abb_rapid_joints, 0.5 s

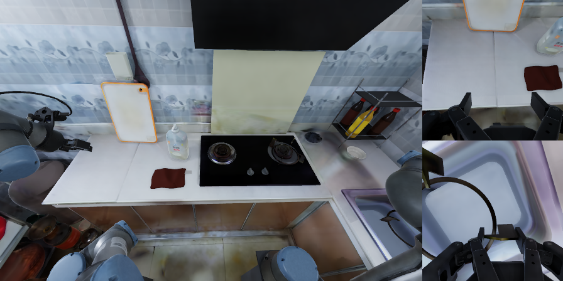R joints -152 -124 -74 -72 90 -128, 211 -1077 284, 0 0 -100, 90 -43 0, 50. L joints -46 -54 -111 -86 69 41, 374 433 559, 47 -5 -88, -4 -100 3, 88. Camera -71 -68 1054, 70 -4 -71, -4 -100 2
T_ROB_R: MoveAbsJ [-152.1,-123.6,-74.3,-72.2,90.2,-127.7], vmax, fine, tool0;
T_ROB_R: g_MoveTo 50.4;
T_ROB_L: MoveAbsJ [-46.0,-53.7,-111.3,-85.6,69.3,41.4], vmax, fine, tool0;
T_ROB_L: g_MoveTo 87.6;

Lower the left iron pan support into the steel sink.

T_ROB_R: MoveAbsJ [-155.0,-133.2,-79.5,-57.4,90.1,-132.6], vmax, fine, tool0;
T_ROB_R: g_MoveTo 10.2;
